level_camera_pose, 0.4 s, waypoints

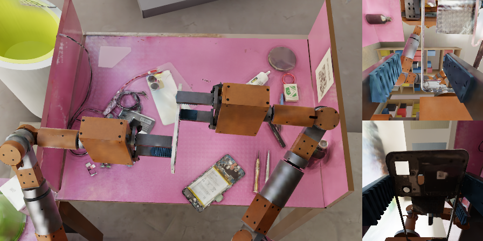R 4 825 372, -100 -1 9, -1 100 1, 75. L -31 862 298, 100 0 -8, 0 -100 -1, 51. Camera 1166, 0 92 38, 100 0 0
R501706343400499509499600501075 L492716325600500492500400499051

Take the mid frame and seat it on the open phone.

R501706343400499509499600501034 L491738331593537490533409474052
